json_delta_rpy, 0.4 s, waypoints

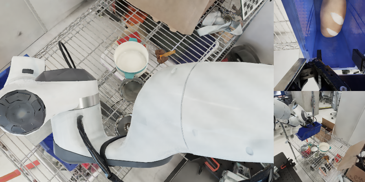R 799 388 148, 58 0 -81, 2 100 1, 59. Camera 417 325 748, 25 -24 -94, -70 -71 0

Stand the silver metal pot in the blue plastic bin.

{"arm": {"position": {"x": -65.2, "y": -80.3, "z": 12.1}, "rotation": {"roll": 7.7, "pitch": 10.2, "yaw": -14.1}, "grip": 0.51}}
